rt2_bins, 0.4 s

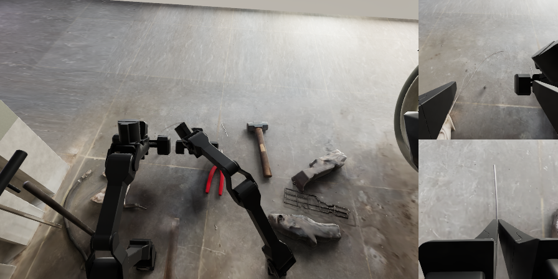R 469 73 53, 49 -3 -87, -3 -100 1, 0. L 357 241 288, 78 0 -62, -1 -100 -1, 85. Camera -119 5 973, 57 2 -82, 3 -100 0

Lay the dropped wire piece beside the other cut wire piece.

0 189 74 125 130 111 172 255 128 128 128 128 128 128 2
